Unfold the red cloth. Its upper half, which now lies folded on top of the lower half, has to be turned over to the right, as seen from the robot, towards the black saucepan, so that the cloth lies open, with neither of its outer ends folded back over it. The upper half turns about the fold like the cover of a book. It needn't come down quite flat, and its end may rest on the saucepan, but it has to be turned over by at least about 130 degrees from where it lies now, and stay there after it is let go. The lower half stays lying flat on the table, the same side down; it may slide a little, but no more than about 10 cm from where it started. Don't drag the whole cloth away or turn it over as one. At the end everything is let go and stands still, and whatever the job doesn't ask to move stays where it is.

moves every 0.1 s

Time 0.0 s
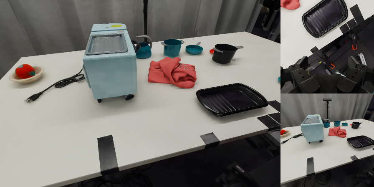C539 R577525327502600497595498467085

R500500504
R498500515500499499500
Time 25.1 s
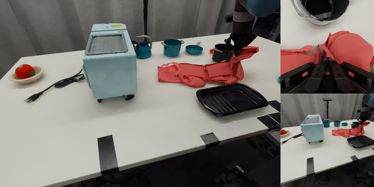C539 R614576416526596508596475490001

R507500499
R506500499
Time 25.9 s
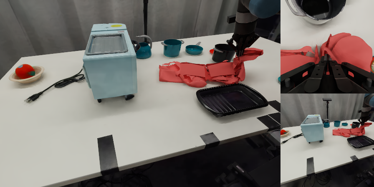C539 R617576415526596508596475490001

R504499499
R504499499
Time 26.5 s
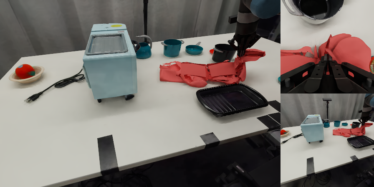C539 R618577415526596508596475490001

hold
hold
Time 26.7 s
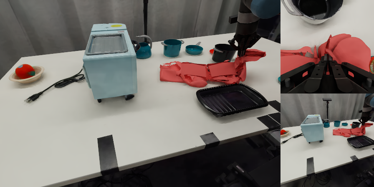C539 R619577415526596508596475490001

hold
R498481499
R495463498500500502499
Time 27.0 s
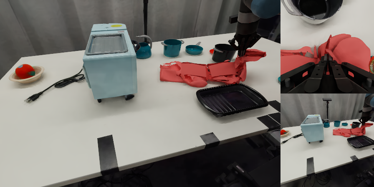C539 R619576415526596508596475490001

R491446496501500505540
R487434494502500507540
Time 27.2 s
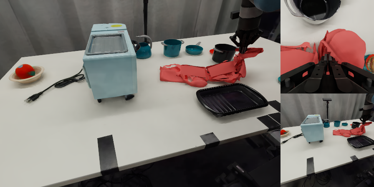C539 R618570414524597508597476490001

R483429490503500510540
R479428486504500512540
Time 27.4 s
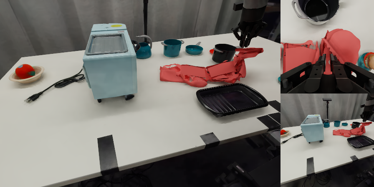C539 R616564414522597509597479490010

R474430481505500515540
R471432476506500516540
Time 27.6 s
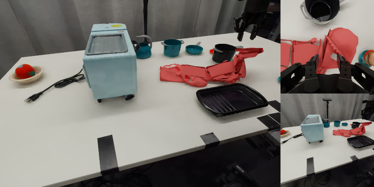C539 R613554411515598511598486489040

R467435472507500518540
R464438468508500519540
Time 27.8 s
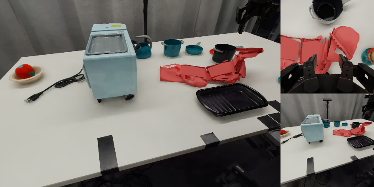C539 R610548409510599513599492489046

R472454474506500515539
R480469481504500511526
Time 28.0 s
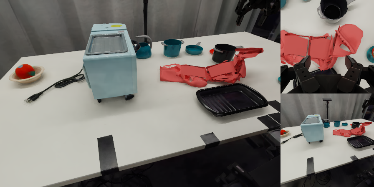C539 R605540405501599517599501489076

R488482489502500506512
R494491494501500503500
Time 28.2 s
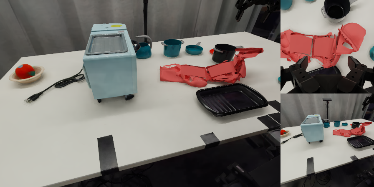C539 R604537403498598518599504489084

R497496497
R498498498
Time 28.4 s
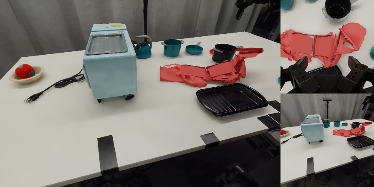C539 R603536403497598518599505489085

hold
hold
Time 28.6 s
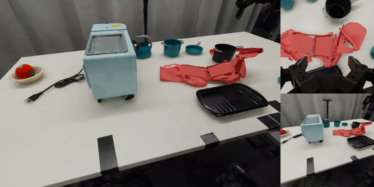C539 R603536402497598518599505489085

hold
hold
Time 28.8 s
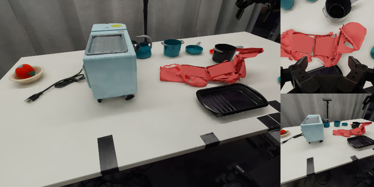C539 R603536402497598518599505489085

hold
hold
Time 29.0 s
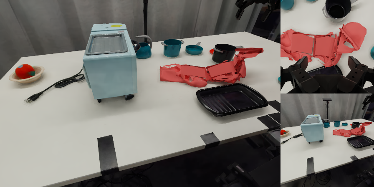C539 R603536402497598518599505489085

hold
hold
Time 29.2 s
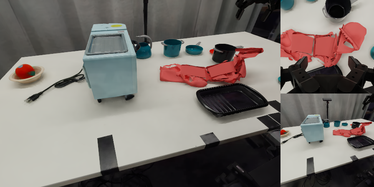C539 R603536402497598518599505489085

hold
hold
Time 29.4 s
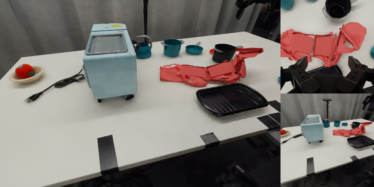C539 R603536402497598518599505489085

hold
hold
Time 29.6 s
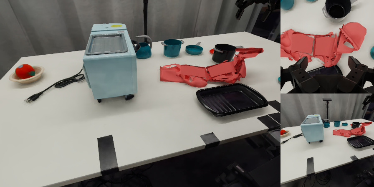C539 R603536402497598518599505489085

done
